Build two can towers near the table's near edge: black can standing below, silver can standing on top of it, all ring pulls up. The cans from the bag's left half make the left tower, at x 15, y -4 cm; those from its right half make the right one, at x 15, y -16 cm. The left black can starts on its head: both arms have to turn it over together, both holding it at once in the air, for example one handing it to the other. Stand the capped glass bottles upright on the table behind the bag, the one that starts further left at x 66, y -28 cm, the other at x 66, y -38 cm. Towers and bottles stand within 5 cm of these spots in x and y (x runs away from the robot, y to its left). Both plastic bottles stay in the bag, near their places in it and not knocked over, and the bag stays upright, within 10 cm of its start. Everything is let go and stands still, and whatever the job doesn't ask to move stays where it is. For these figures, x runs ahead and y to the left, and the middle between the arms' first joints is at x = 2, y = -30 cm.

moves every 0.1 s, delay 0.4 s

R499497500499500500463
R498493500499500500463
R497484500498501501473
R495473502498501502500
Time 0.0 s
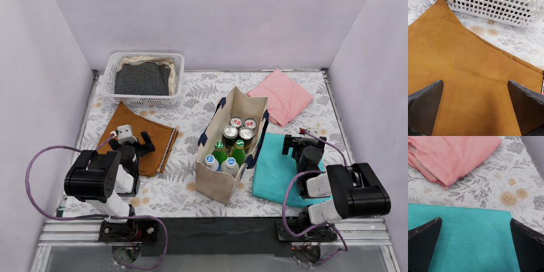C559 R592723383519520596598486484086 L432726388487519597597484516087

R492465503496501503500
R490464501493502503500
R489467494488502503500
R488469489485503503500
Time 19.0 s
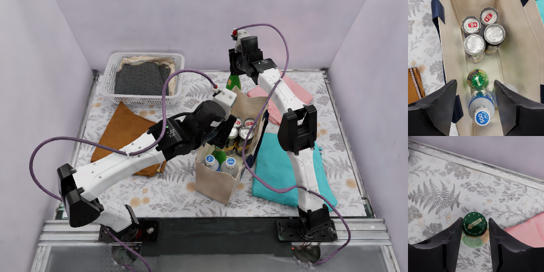C559 R529700457473555579595502531030 L512673363545557569584501445050

R504479496
R505472494
R504467498503499500490
R502462502507497501490
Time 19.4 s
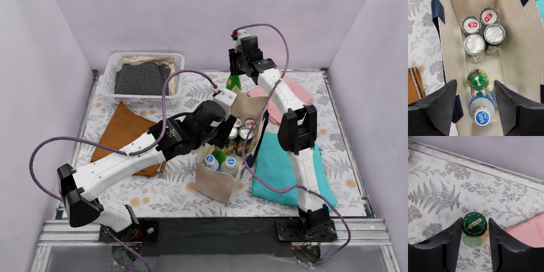C559 R529700457473555579595502532030 L512673363545557569584501445050

R498459508511495502490
R496457513513493504490
R495457516515492504490
R493456519517492505490
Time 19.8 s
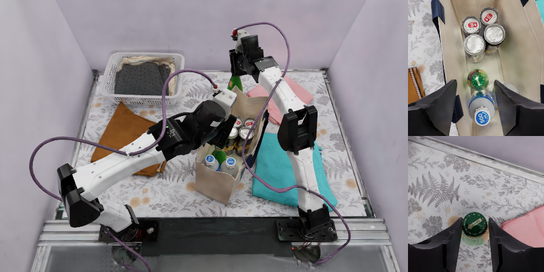C559 R531701454474559576595501532030 L512673363545557569584501445050

R492456522518492506490
R490457525520492506490
R489459527521491507490
R488461528522491508490
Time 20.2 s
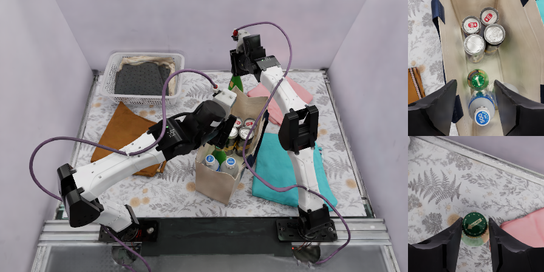C559 R531701454469559574593502537030 L512673363545557569584501445050

R488467527521491508490
R488474526520492507490
R489480521518494506490
R490485518515496505490
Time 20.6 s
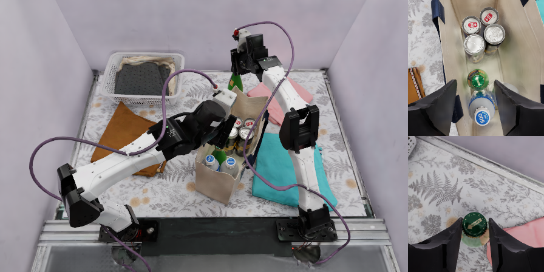C559 R530700457463556574590502543030 L512673363545557569584501445050

R491489513512497504490
R494492508508498502490
R496495506506499502490
R497498504505499501490
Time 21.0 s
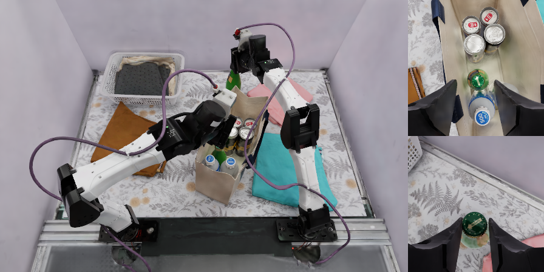C559 R529700460457548576588502548030 L512673362545557569584501445050

R498501503504500501490
R499504501
R500504500
R501505499
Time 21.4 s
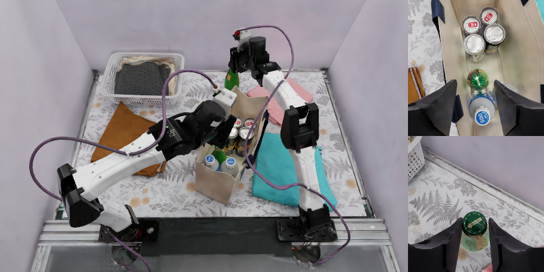C559 R527700463453540579586501551030 L512673362545558569584501445050

R501505498
R501505498
R501505497498501498490
R502505497497501498490
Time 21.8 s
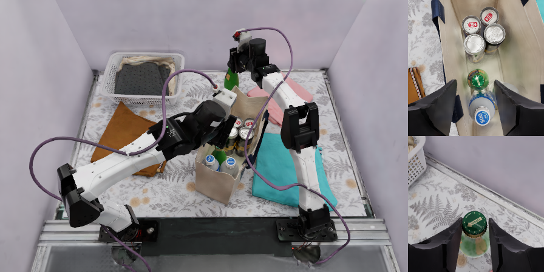C559 R527700464452536580586500552030 L512673362545558569584501445050

R502505497497501498490
R502505497497501498490
R502505497498501498490
R503505495498501498490
R504504493498501498490
R505504491497501498490
R507504490497501498490
R506504492497501498490
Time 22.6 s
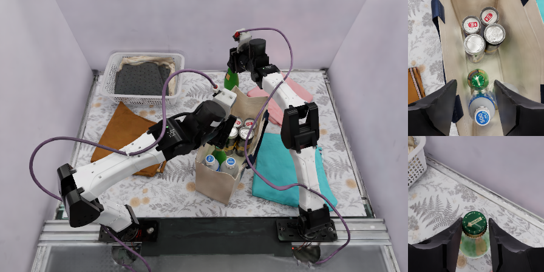C559 R526700464451536580585500552030 L512673362545558569584501445050

R507504490497501498490
R508504490497501498490
R508504490497501498490
R508503491497501499490
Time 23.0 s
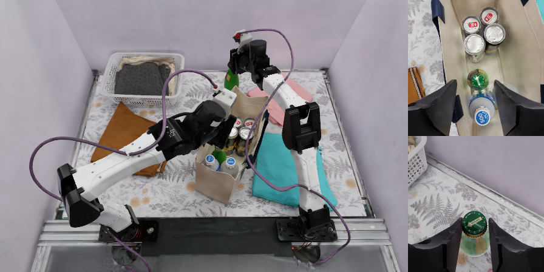C559 R527700463451535580585500552030 L512673362545558569584501445050

R509503492497501499490
R508503493497501499490
R507503495497501499490
R507503496497501499490
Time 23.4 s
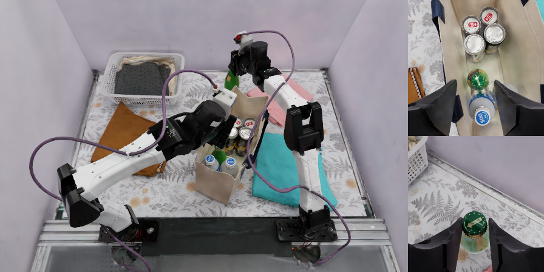C559 R527700461451535580585500552030 L512673362545558569584501445050

R507503496497501499490
R507502496497501499490
R507503497497501499490
R506503497497501499490
